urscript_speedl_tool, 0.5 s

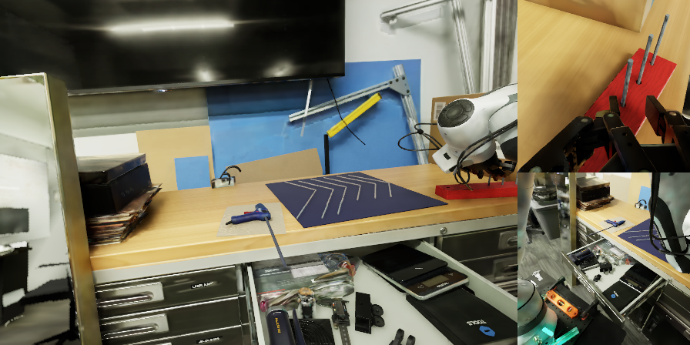R 668 230 727, 69 57 45, 54 1 -84, 28. Camera 298, -2 23 97, 100 7 0

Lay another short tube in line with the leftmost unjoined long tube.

speedl(in_tool([0.006, 0.001, 0.021, 0.00, 0.00, 0.00]), a=5)
rq_move(171)
